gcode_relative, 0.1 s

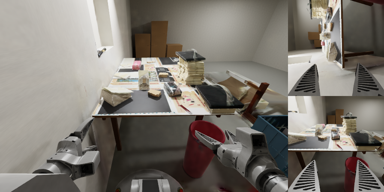R 112 -261 179, 92 0 -38, 0 -100 1, 118. L 113 251 184, 93 -2 -37, -37 0 -93, 119. Base. Camera -235 26 576, 86 1 -51, 0 -100 -1

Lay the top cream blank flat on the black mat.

T1 G91 G1 X0.0 Y0.0 Z0.0 A0.0 B0.0 C0.0 S118.3
M100 (base) 4.0 -3.1 0.1
